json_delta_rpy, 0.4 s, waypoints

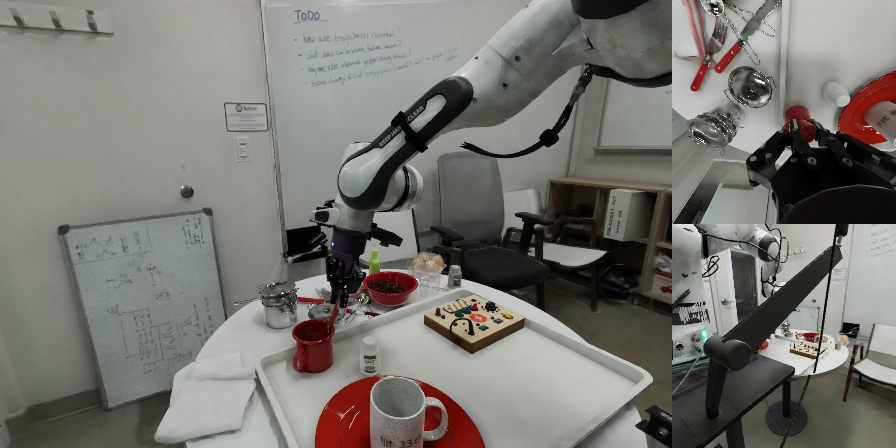R 698 194 133, -1 24 -97, -100 -5 0, 24. Camera 119 489 480, 86 -44 -26, -47 -88 -4

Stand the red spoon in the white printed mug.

{"arm": {"position": {"x": -2.7, "y": -0.8, "z": 0.0}, "rotation": {"roll": 0.0, "pitch": 0.0, "yaw": -0.1}, "grip": 0.00}}
